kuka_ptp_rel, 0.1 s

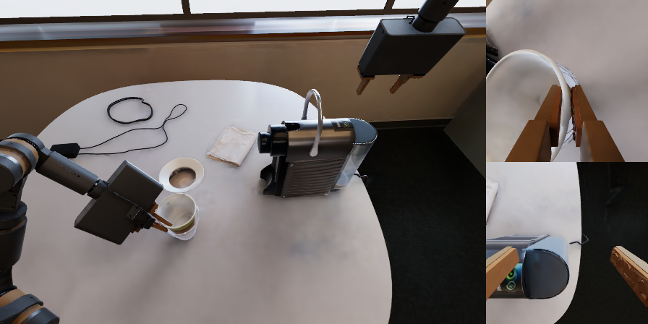R joints 42 73 144 48 -60 69 19, 706 -308 292, 22 2 -97, 7 -100 0, 72. L joints -134 -87 120 -126 -56 112 67, 453 176 110, -10 -63 -77, -75 55 -35, 6. Base. Head 0 50. Camera 231 0 593, 64 0 -77, 1 -100 0

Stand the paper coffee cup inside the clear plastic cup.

L: PTP_REL {A1 0.35, A2 0.06, A3 0.06, A4 0.00, A5 0.25, A6 -0.20, A7 0.32}
L: GRIP(5.5)
